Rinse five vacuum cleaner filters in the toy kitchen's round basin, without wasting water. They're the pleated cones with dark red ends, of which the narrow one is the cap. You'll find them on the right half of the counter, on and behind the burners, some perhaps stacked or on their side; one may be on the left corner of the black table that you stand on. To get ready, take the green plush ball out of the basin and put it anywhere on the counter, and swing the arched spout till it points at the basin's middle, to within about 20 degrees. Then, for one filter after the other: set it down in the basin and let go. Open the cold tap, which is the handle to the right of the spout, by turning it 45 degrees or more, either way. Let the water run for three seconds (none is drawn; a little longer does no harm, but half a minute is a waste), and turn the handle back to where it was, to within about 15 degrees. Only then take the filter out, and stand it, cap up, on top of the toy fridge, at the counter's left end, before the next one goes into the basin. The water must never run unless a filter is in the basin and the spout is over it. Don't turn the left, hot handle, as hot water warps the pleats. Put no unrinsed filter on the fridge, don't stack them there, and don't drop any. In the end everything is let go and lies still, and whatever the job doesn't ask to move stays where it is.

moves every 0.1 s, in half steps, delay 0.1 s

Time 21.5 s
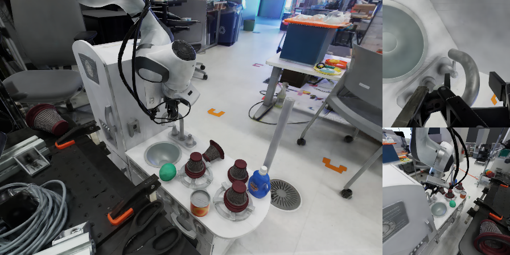C537 R478615424480586546478450584056e427478342

R484542516494504500500
R486536514494504500500
R488532512494504500500
R488528510494506500500
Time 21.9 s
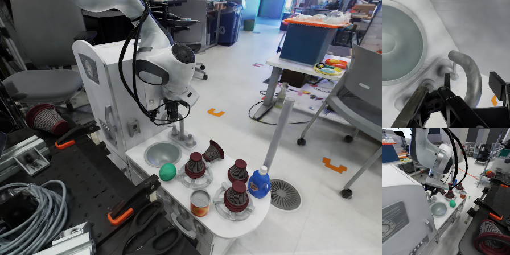C537 R478617425479586546478450584056e427480343

R488526508494506500500
R488526506494504500500
R490524506494504500500
R494520504494502498500
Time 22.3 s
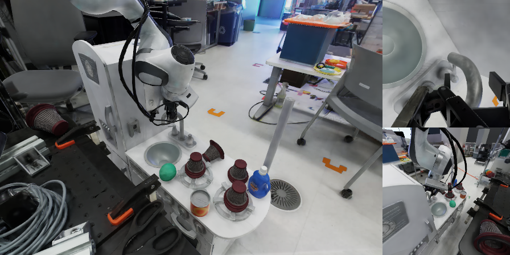C537 R477619426479586546479451584056e427481343

R502512500
R506504498
R508498498
R506494498
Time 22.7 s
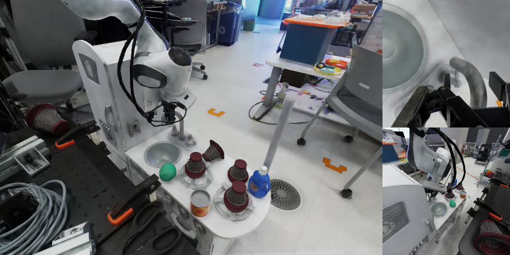C537 R476621427480588544480453586056e425484344

R504494498
R500496498
R498498498
R496498498
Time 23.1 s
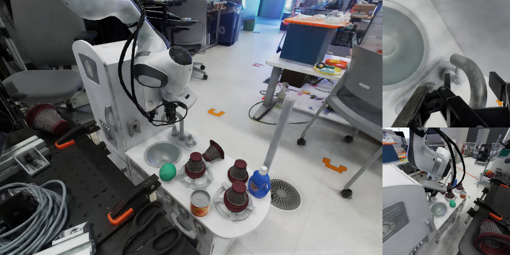C537 R477621427480588543479453586056e425484344

R496498498
R496498498
R496498498
R496498498
R496498498
R496498498
R496498498
R498498498
R498498498
R500496498
R500496498
R500496494504494496480
R500496490504488492480
R502498484508476486483
R504498478510468480492
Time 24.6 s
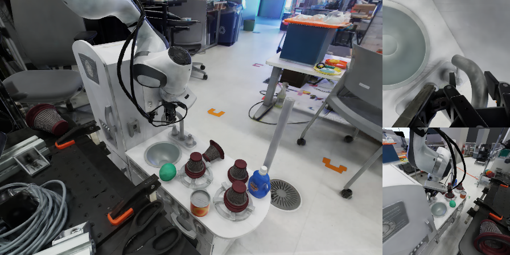C537 R476621426481588543476453585039e425483344

R505498474511460476500
R507498470511458472500
R509498468511456472500
R511498468511456472500
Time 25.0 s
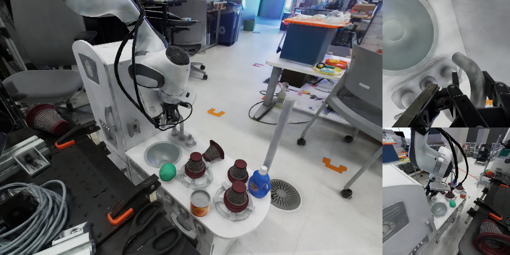C537 R477621423483589543455454577035e425481344

R513498470511456472500
R517498472511456472500
R519498474511456470500
R521500476511456470500
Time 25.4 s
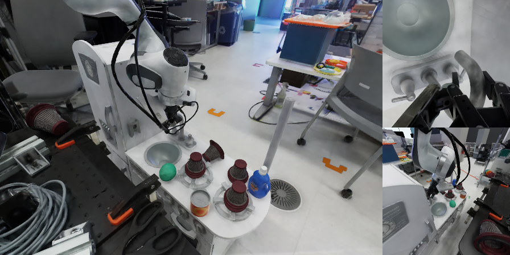C537 R478621419485589543433459562035e425479343

R522500478509456472500
R524500479509460472500
R522498484508468478500
R524498485508470478500
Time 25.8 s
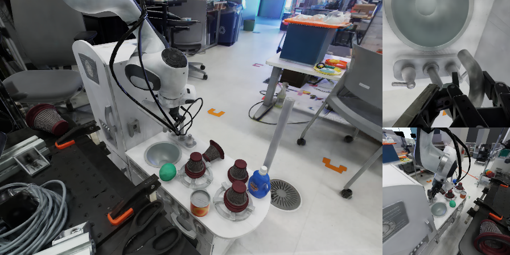C537 R479621416487590543417467544035e425478343

R526498485508468478500
R526498489508474482500
R526498491508478484500
R526498491508480486500
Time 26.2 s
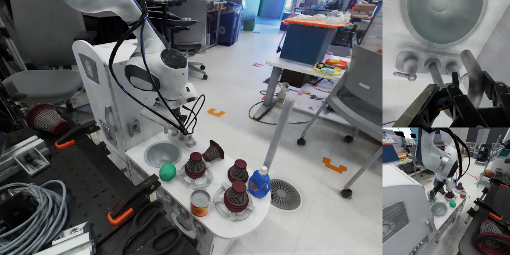C537 R480621414489590542409474531035e425477343

R524496495506486488500
R522496498506492492500
R520496500504496494500
R520496500504498494500
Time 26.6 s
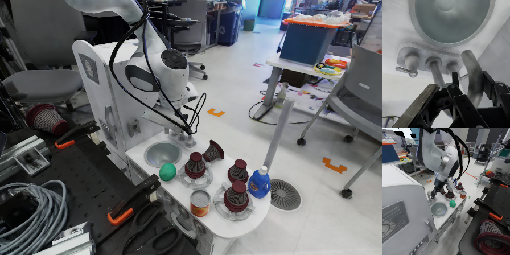C537 R481621413489590543406477524035e425477343

R520496500504498494500
R520496500504500496500
R518496500
R516498502
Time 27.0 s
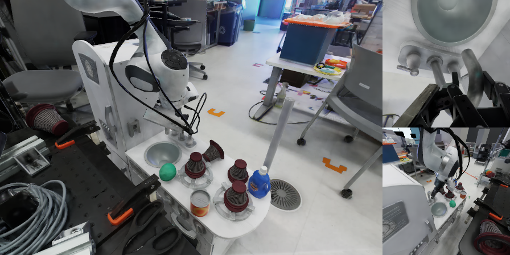C537 R482621413490590543405478523035e425477343

R510498502
R504500504
R500500504
R498502506
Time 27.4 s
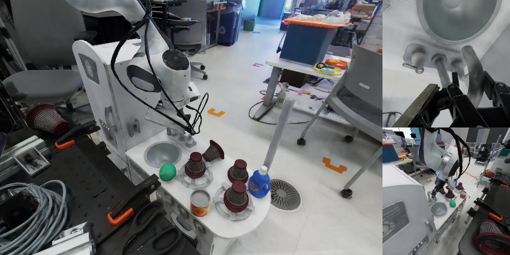C537 R484620412491589544405479524035e426477343

R498502506
R498502506
R498502506
R498502504
R498504502
R498504500
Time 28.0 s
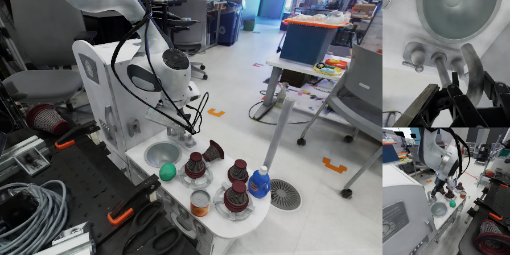C537 R484620413491589544405479524035e426477343

R496504500
R496504500
R498504500
R498504500
R498504500
R498504502
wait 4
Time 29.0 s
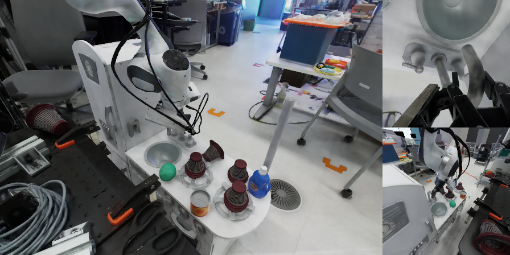C537 R484621413491589544405479523035e426477343

hold
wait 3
R502478488500500498529
R504456478498500496529
R509428460498498492527
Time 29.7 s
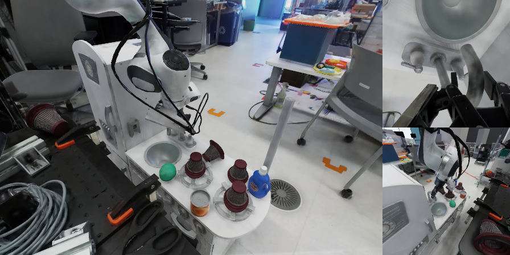C537 R484620413491589544405478523043e426477343

R513402442496498490518
R520412420496496488522
R524432401494494486513
R522458399494494488512
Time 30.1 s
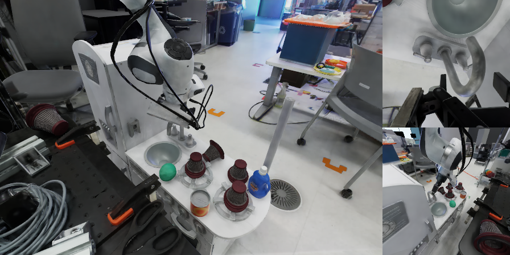C537 R488612409493589544405481524070e426470341

R526484397494494488500
R530498399496494488500
R538506399496494488500
R528502421498496490500
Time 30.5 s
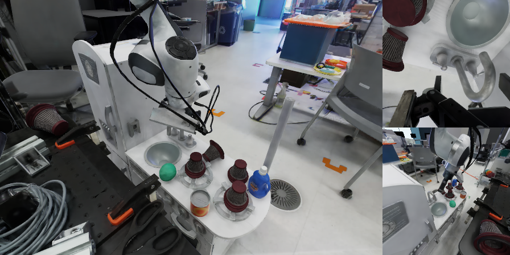C537 R493611396497591542404486523078e427465339

R532502425498496490500
R534504423498494490500
R538510415496494488500
R530508429496494490500
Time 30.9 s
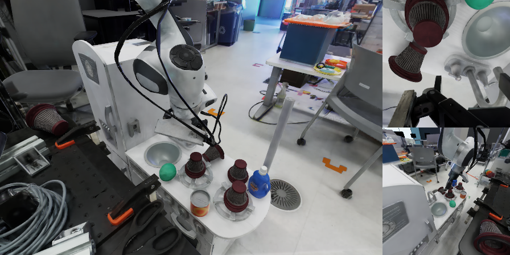C537 R499613386500591541403490522078e431465338

R531516437498494492500
R527520445498494492500
R525524449498494492500
R525522455498494492500
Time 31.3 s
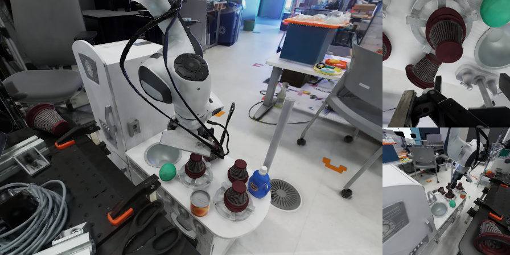C537 R504616377502591540403493522078e434467337

R523520463498494492500
R517510476500494494500
R516510488500494494500
R512512496500494494500e494518508
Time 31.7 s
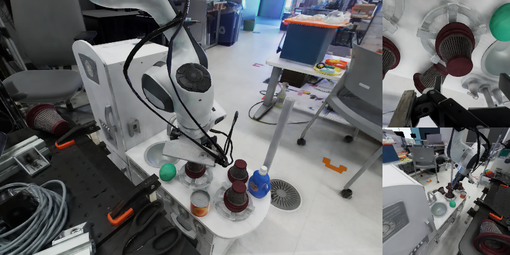C537 R506620372503592539402495521078e435469337

R512514500500496494500e492520510
R512516500498496492500
R510518500498494492500
R510518500498494492500
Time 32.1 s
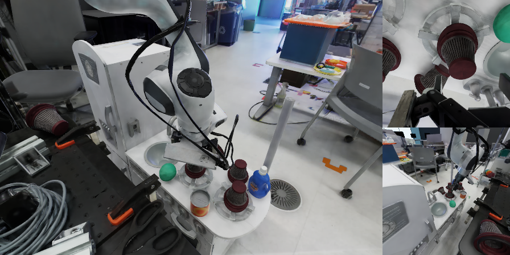C537 R506622372504592540402495521078e436471337

R510512498498494492500
R508506498496494494500
R508500496496496494500
R508498496498496494500
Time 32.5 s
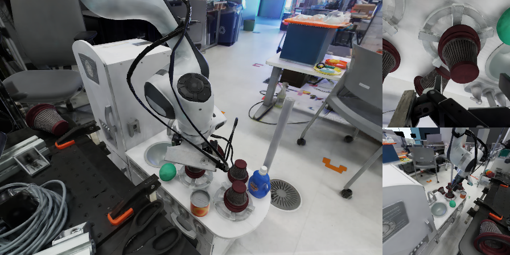C537 R507625373504591540402496521078e436474338

R506496494496496494500
R506496494496496494500
R504496494498496494500
R502498496
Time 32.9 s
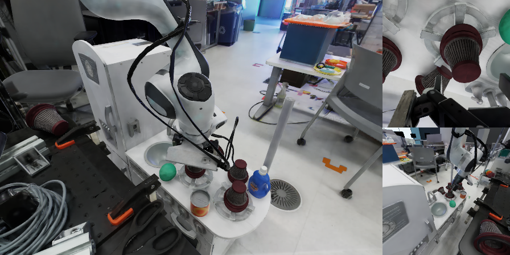C537 R508624373505592540402497520078e436474338

R500500494
R498500494
R498500494
R498498496
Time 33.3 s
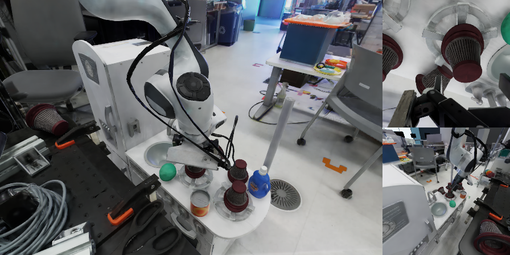C537 R508624373506592540402498518078e435475339

R498498496
R498496496
R500496498
R500496500
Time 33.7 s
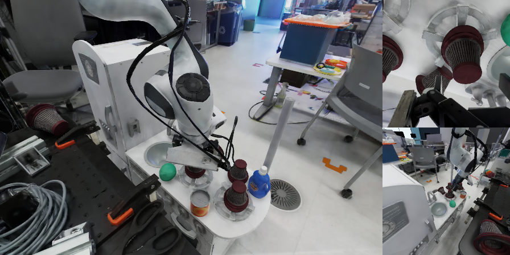C537 R508625372506592539402499518078e435475339

R500496500
R500496500
R498496502
R498496502
R498496502
R498496502
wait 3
